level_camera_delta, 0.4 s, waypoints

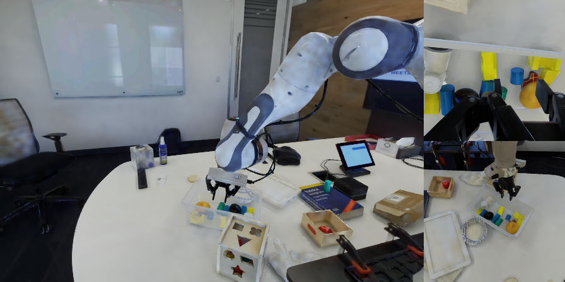R 44 520 747, -13 99 9, -98 -14 15, 45. Camera 669, 1 34 94, 100 -2 0

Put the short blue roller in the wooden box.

R476565550497499500499
